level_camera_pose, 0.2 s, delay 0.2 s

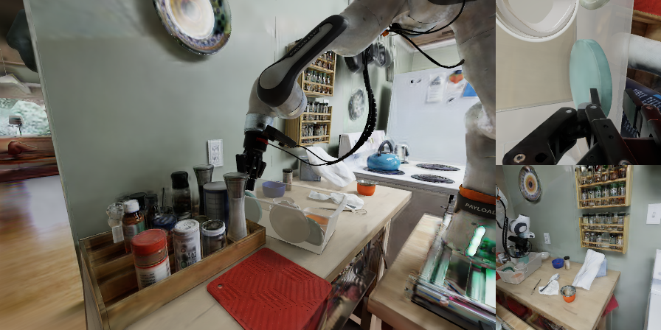R -3 189 587, -20 94 -28, -57 -35 -75, 30. Camera 326, 0 20 98, 100 1 0
R499547397480594472443465425030

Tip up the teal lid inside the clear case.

R498551397480594473444466425030
